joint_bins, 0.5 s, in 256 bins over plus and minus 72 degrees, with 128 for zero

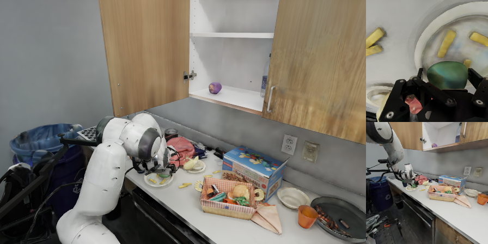R joints 9 25 21 -123 -25 166 16, 557 349 26, 29 20 -94, -56 83 0, 88. Camera -94 -522 834, 62 68 -39, 74 -68 0

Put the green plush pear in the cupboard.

128 128 128 128 128 128 128 255
